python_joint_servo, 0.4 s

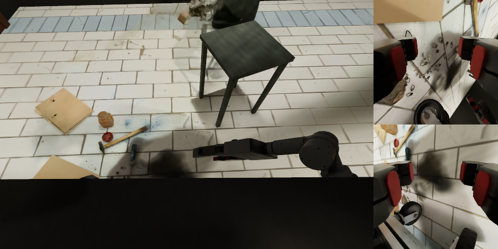R joints 99 -87 62 104 33 -79 -149, 427 -94 190, 21 61 -76, 8 -79 -61, 106. L joints -35 -66 72 -93 -109 42 5, 300 456 59, 58 -45 -68, 66 -23 71, 105. Torso joints 54. Base. Camera 136 -2 968, 51 0 -86, -1 -100 0
right.servo_j([1.726, -1.523, 1.086, 1.820, 0.577, -1.382, -2.594])
right.gripper.move(0.106)
left.servo_j([-0.610, -1.152, 1.248, -1.616, -1.901, 0.741, 0.085])
left.gripper.move(0.105)
torso.move(0.054)
base.move(0.000, 0.000, 0.000)

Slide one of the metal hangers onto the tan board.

left.servo_j([-0.570, -1.143, 1.229, -1.662, -1.903, 0.737, 0.065])
left.gripper.move(0.106)
